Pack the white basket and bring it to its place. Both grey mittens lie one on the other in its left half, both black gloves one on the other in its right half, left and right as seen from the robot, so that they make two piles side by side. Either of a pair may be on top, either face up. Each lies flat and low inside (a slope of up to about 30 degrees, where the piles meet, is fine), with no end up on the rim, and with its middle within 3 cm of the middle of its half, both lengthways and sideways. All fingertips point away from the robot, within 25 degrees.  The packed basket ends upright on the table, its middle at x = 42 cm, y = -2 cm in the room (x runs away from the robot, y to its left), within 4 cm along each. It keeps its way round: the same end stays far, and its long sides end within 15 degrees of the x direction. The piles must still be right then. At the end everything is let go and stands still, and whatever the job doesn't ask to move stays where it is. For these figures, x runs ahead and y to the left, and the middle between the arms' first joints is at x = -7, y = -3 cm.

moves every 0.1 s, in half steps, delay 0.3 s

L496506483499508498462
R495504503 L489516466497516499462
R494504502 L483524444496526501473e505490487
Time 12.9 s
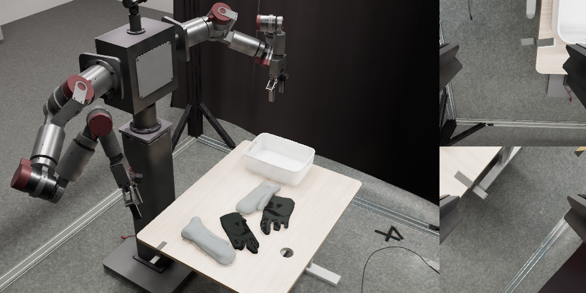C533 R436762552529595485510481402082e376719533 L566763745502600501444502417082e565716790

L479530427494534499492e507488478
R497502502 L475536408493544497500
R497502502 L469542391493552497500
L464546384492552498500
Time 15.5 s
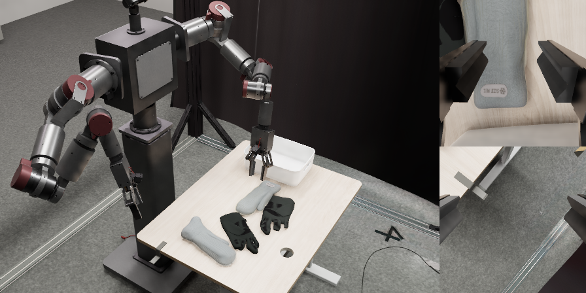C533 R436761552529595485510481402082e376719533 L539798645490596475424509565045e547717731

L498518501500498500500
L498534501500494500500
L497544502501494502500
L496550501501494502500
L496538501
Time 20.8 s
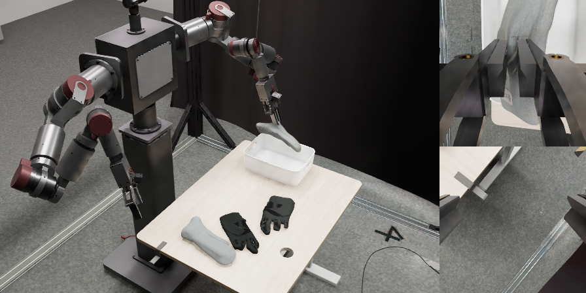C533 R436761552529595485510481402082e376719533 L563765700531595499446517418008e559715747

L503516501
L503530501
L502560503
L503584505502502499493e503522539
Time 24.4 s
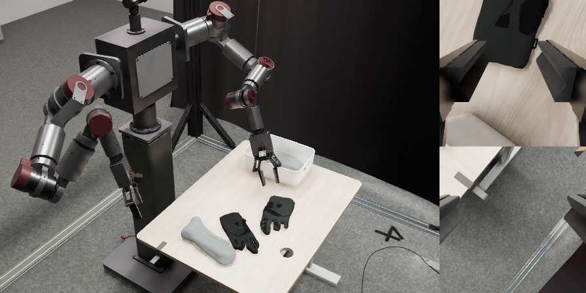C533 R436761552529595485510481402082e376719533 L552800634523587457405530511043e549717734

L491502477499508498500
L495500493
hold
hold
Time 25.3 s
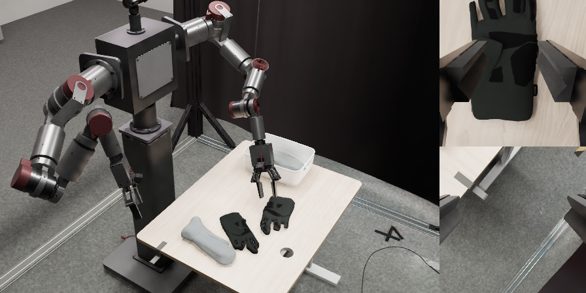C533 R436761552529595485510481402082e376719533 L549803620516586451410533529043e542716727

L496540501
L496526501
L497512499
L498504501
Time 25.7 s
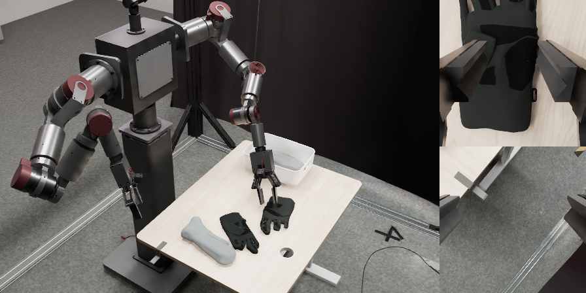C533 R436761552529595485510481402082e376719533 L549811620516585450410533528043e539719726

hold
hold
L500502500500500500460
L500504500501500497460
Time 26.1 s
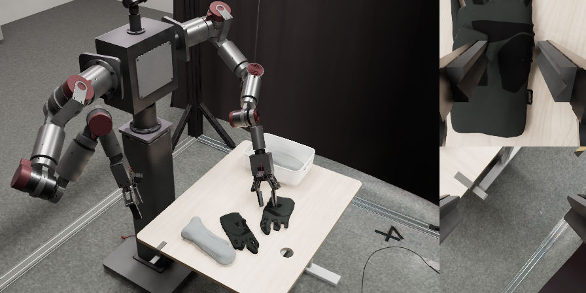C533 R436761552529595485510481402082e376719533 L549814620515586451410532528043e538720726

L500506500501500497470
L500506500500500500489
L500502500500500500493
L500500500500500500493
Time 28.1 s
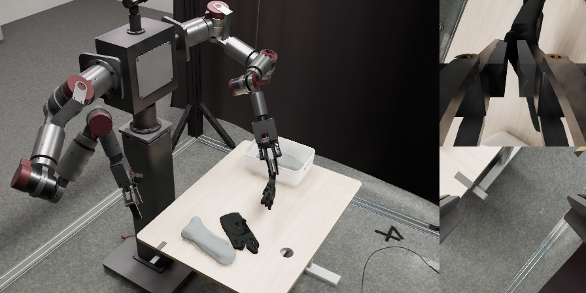C533 R436761552529595485510481402082e376719533 L554775627523584451406533512008e553706732

L525476621501450502493
L521492626502448503493
L518500628502450503493
L519502627502450503493
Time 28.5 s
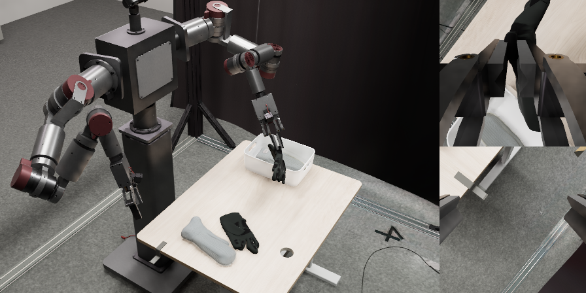C533 R436761552529595485510481402082e376719533 L560760648536584460407531480008e558702737

L517502627503450505493
L517500627502450506493
L515502614501456504493
L512504599502462503493
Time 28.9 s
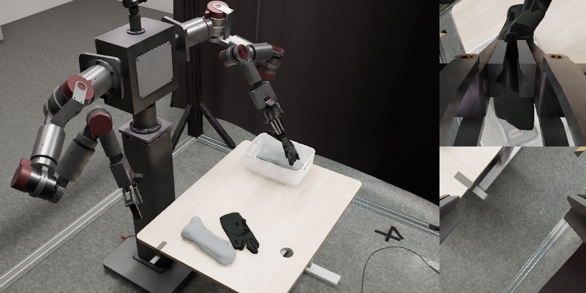C533 R436761552529595485510481402082e376719533 L564759675547585477421528445008e560705742

L509502569502472503493
L504500545501482502493
L503500522501492502493e511482509
L502502506e512478507
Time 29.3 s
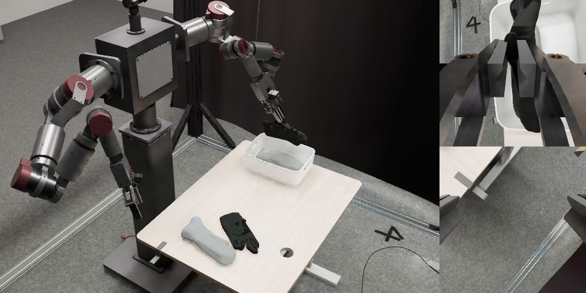C533 R436761552529595485510481402082e376719533 L567759697549587492442525423008e561709746

L503498501
hold
hold
hold
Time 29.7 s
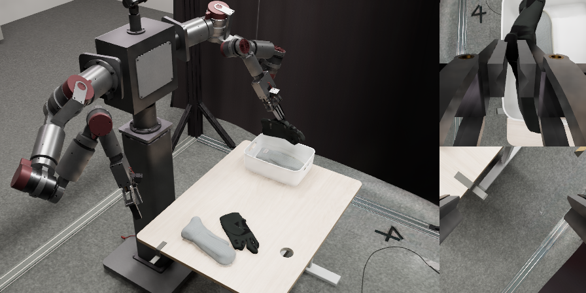C533 R436761552529595485510481402082e376719533 L567760702548588496446526420008e562708748

hold
hold
hold
L501514502
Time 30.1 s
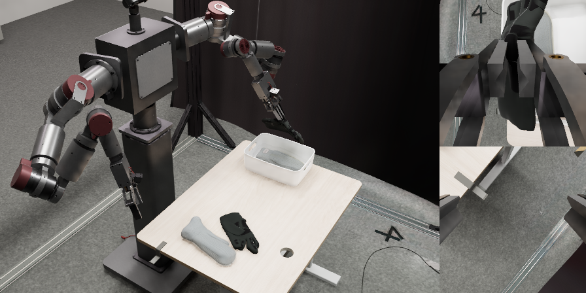C533 R436761552529595485510481402082e376719533 L567760702548588496446526420008e562708749

L500528500
L499556503
L499580503502498499493e498524526
L494592499500498500493e494532523
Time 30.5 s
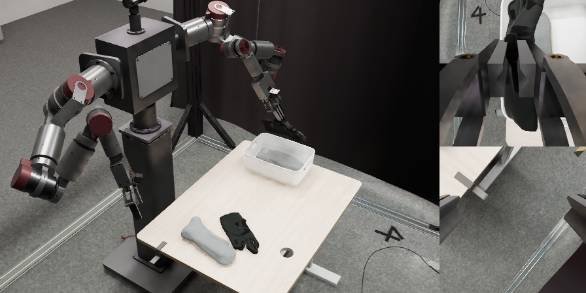C533 R436761552529595485510481402082e376719533 L567761702548588496446525420008e562709749

L492592491496500501493
L471576464488500508493
L454556437483500514493
L450548427479500515493
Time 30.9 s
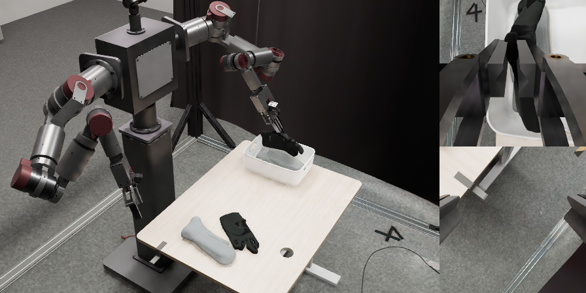C533 R436761552529595485510481402082e376719533 L566778700548587495447524419008e561714753

L452550431479500515493
L460554442480500514493
L467556452480500514493
L479558473487500509493
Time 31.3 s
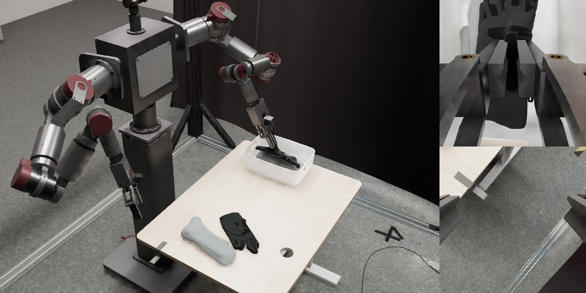C533 R436761552529595485510481402082e376719533 L558790688540590483446508416008e558721754

L489558491493500505493
L493548497
L496538498497500502494
L499520498e492514513
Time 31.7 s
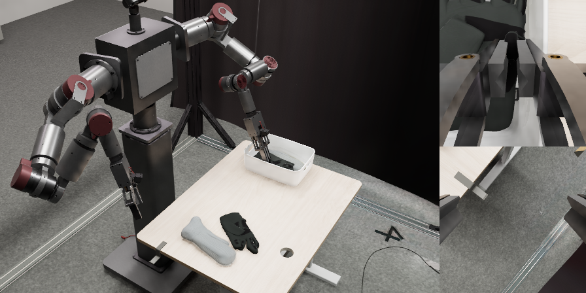C533 R436761552529595485510481402082e376719533 L552801678533590471445493416007e555727758

L499506503
hold
hold
hold
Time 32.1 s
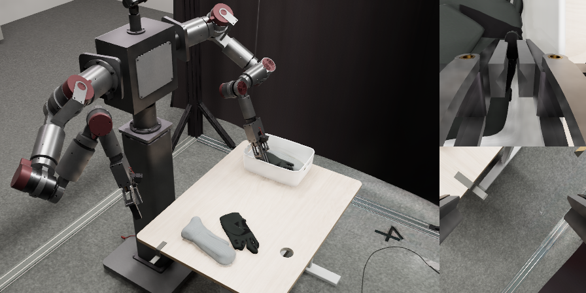C533 R436761552529595485510481402082e376719533 L552808678532590470446491416007e554730761

hold
R515508507502506499462 L506494508500500500538
R528516512503514498462 L512490518500500500538
R550526527505524497472 L515478521500500500528
R565534535505532497490e579518516 L515464521500500500509
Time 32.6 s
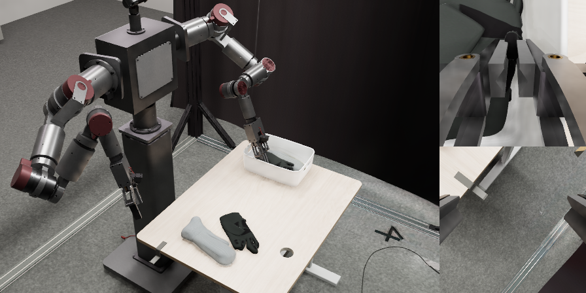C533 R436762552529595485509482402077e378720534 L552807678532590470446491416011e554730761

R586544548507538495500e591522527 L511432512
R600548547507544493500 L506404505
R604552557509546492500 L532412529501500502500
R603554558510546493500 L560430559502500506500
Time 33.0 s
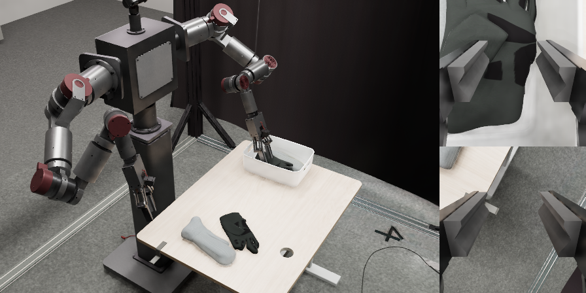C533 R446769557526595482486486402044e390725538 L554802683531590470446491416043e557728765

R602556561508546494500 L580472581502498506500
R601556559508546494500 L587506591502498506500e510480624
R601556559510546493500 L578518589505496507500e498484610
R601556559510548493500 L567518580503494508500
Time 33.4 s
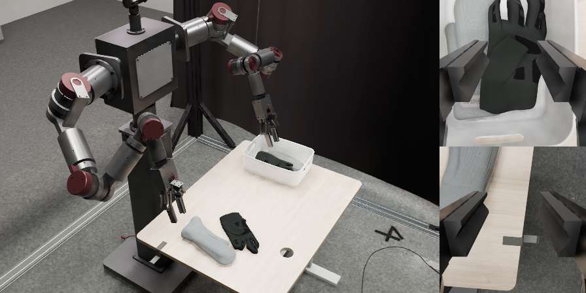C533 R468780567524595479450494414044e409732550 L562786691529591470445490417043e562720772

R600554560508548494500 L548510557502496506500
R600554560508546494500 L533506541
R588546554508540494500e552494598 L514504517
R575538546507534495500e545486590 L505502507
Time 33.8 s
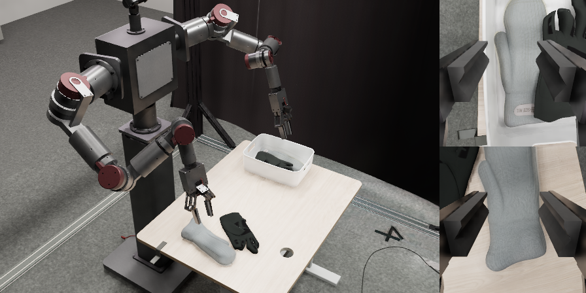C533 R489793578520595478421503439044e423736567 L577788706525593472446489416043e563715793

R553528539505524497500
R538516527503516498500
R522506514502508499500
R506500505
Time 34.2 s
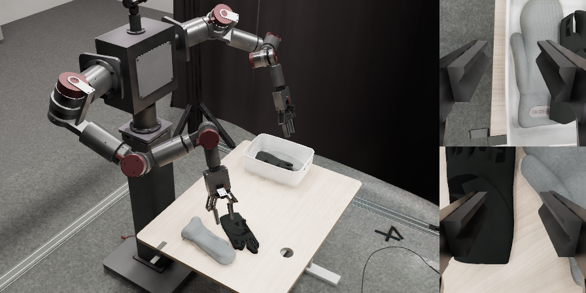C533 R506802587517596477406508466044e434734585 L580788710524593473447489416043e563713797

hold
hold
hold
R500514500502498499500 L499518498
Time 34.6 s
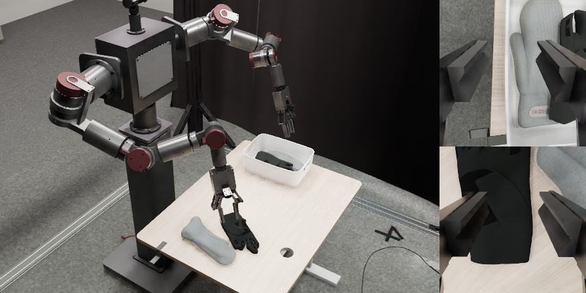C533 R510804590516596477405509471044e437732589 L580788710524593473447489416043e563713797

R498530501 L499534498
R493546500 L497552499
R493552500500498500500 L496564501501502502500
R494538499 L496556501
R497524499 L496544501
R500512500e496506515 L497524499
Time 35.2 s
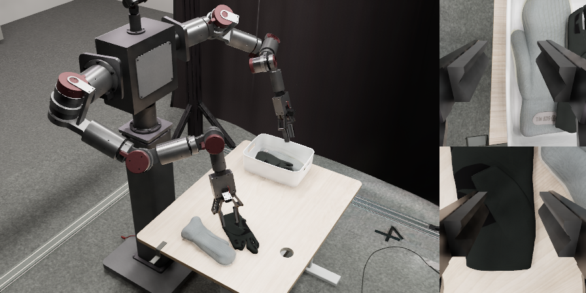C533 R510810590518596478405511470044e435734589 L580796710524593473447489416043e562716798

Re496506512 L498506501
R498502504
hold
hold
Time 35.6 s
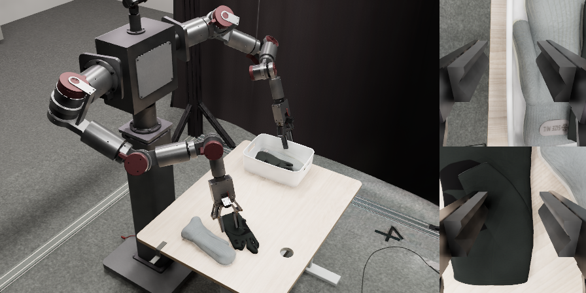C533 R510815589518596478405510469044e433736591 L580803710523593473446489416043e560718798

hold
R500500500500498500460 L500500500500500500460
R500500500500498500460 L500500500500500500460
R499500498500500500469 L500500500500500500471
R500500500500500500487 L500500500500500500490
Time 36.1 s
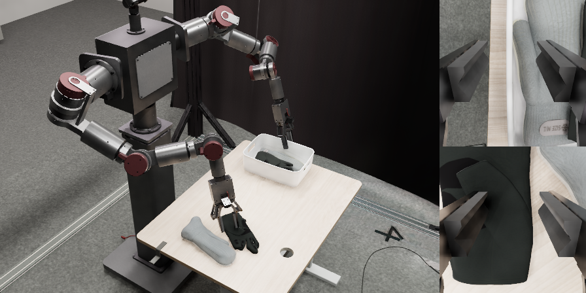C533 R509815589518596478405510469038e433736591 L580804710523593473446489416036e560718798

R500500500500500500492
R500500500500500500492
R500500500500500500492
hold
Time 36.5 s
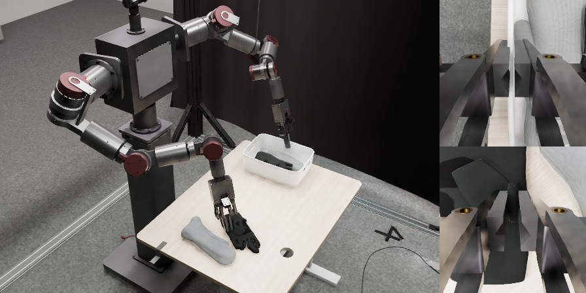C533 R509815590517596478405510469009e433736591 L580804710523593473446489416003e561718797

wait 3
R503486501 L498486497
R504472502501498497492 L497472492
R511446502501498494492 L483478458
R510426500500498493492 L468490425
R516402501500496490492 L454494398
R519388504500496490492 L450494389499504498498
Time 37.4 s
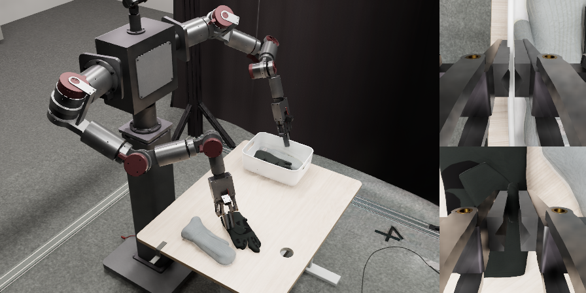C533 R510811590519596478406511468009e434735590 L578801709523594474447490416003e561718795

R521382505502494489492e521474505 L449494383
R523380509501492487492e521472510 L447496384
R524390532507482485492 L447494384498504501498
R526396552510468483492 L447494384
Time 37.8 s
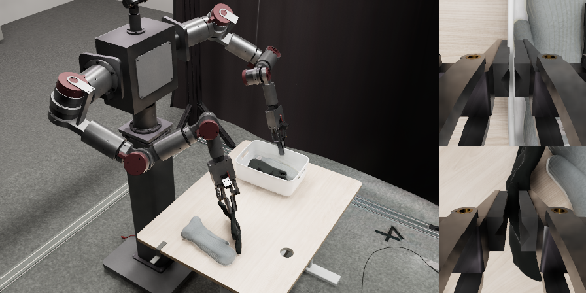C533 R513790591526595480408518465009e436732588 L570801689523594474446490416003e560723775

R524426566513460484492 L445494385500504500498
R522454577514454485492e495508511 L444494386
R515478572514458488492e490516517 L451498400e447492412
R511496565513464491492 L457502416497504499498e450494430
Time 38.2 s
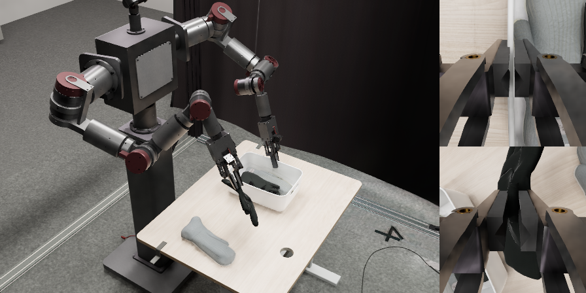C533 R518768600538592491418529450009e439727588 L560801666523594474446490417003e555724751

R506500544508476494492 L474514452
R504500527505486497492 L489522484
R502500513503492498492 L498516497
Re497504509 L499504498
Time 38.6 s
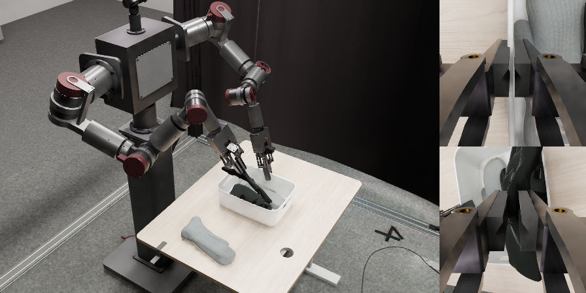C533 R521763613546588511439540432009e438729589 L551802648522594473444490418003e545722734

Re500502510
hold
hold
hold
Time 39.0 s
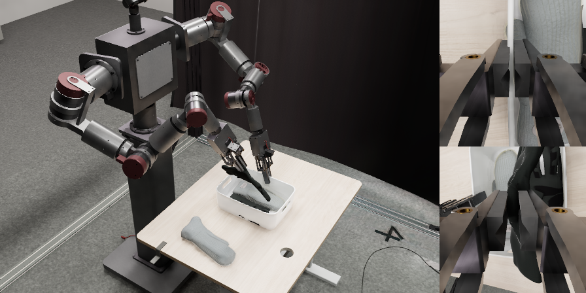C533 R522763616547587516443543430009e437730590 L551803646523593472444490418003e544722733

hold
hold
hold
L500500500500500500540
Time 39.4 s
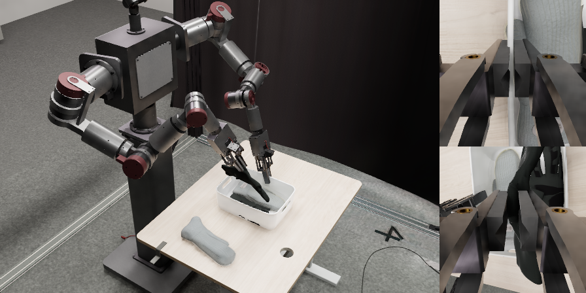C533 R522763616547587516443543430009e437730590 L551803646523593472444490418003e544722733

L500500500500500500540
L500502500500500500532
L500500500500500500512
hold
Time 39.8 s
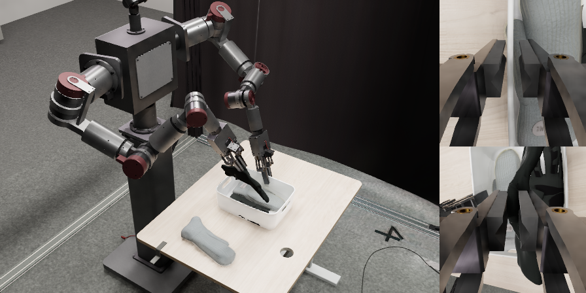C533 R522763616546587516443543430009e437730590 L551803646523593472444490418022e544722733

hold
hold
hold
L498486501
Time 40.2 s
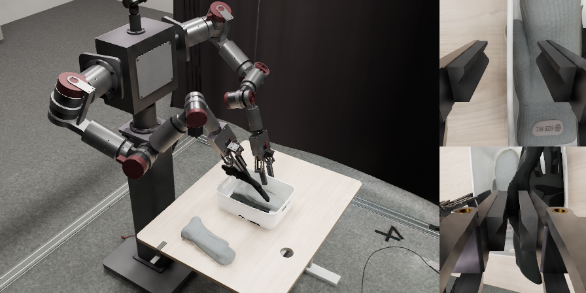C533 R522763616546587516443543430009e437730590 L551803646523593472444489418043e544722733

L500472500
R508500512 L502444503
R516500523 L502418503
R530500547 L508410533497500502500
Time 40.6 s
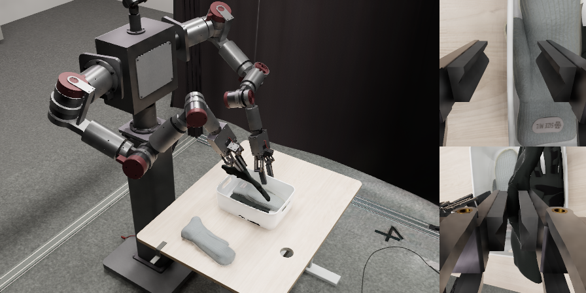C533 R522763616546587516443543430009e437730590 L550802646523593473443490418043e544722733

R542500565e522476553 L512410564495500506500
R554496582499498498492e527464564 L524434595491500508500
R561496596 L525456611490500510500
R537532562 L526472608494498509500
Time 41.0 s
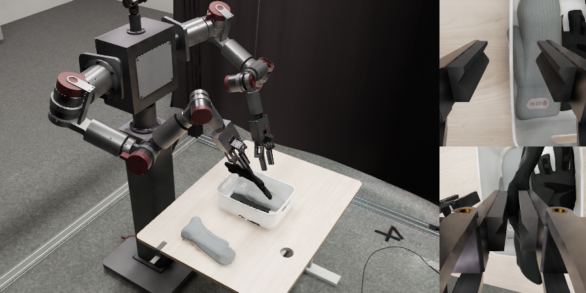C533 R526764622546587516443543430009e439728595 L550785651521593471443487419043e550717736

R513568525 L521478595496498508500
R501592504 L516484566496500505500
R497596499 L511492544497500502500
R478580471491500508492 L506496523
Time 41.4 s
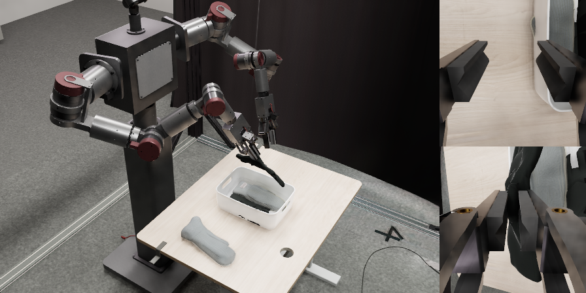C533 R536767637547587516444544429009e443723605 L554775671514592464444478420043e560719756

R460564445483500514492 L503500508
R455548431480500516492
R452542426478500517492
R458540432478500517492
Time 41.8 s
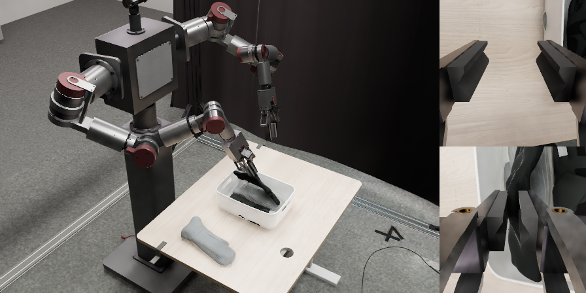C533 R533786634543589512443538427009e438730605 L556773679513592463445475421043e563719766

R462544441480500516492
R477546463485500510492
R488550479490500507492
R495542489495500503492
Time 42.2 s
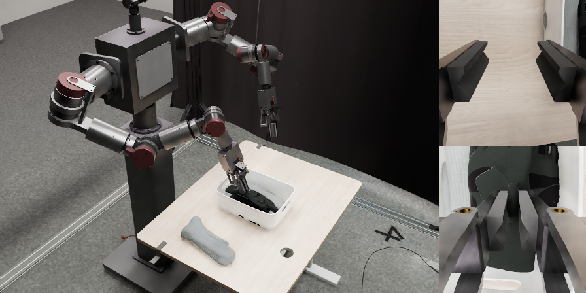C533 R523795620532595498439519423009e438731603 L556773679513592463445475420043e563719766

R497532495497500502492
R497518499
R500504500
hold
